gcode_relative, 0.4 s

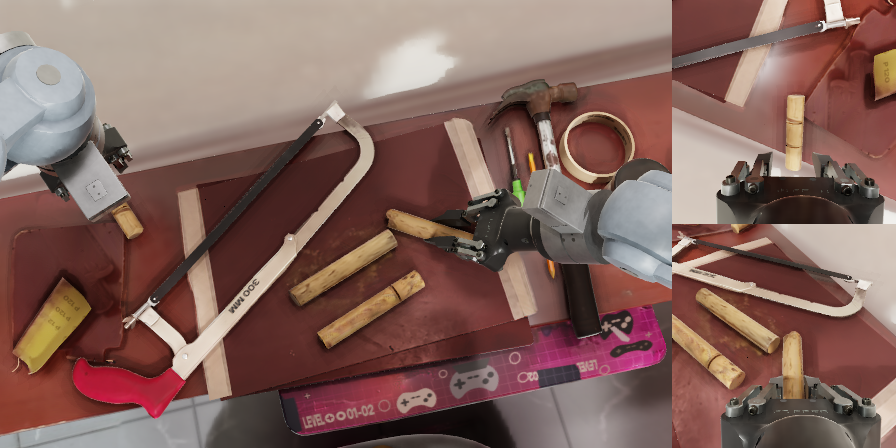R 393 -102 20, 30 57 -77, 88 -48 0, 22. L 511 279 72, 15 7 -99, -43 90 0, 44. Camera 137 66 1002, 28 -5 -96, -18 -98 0

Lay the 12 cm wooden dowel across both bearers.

T1 G91 G1 X-3.3 Y5.0 Z26.0 A3.3 B-0.2 C-3.8 S11.9
T2 G91 G1 X-4.6 Y-0.4 Z-12.5 A0.4 B-0.1 C-0.5 S44.2
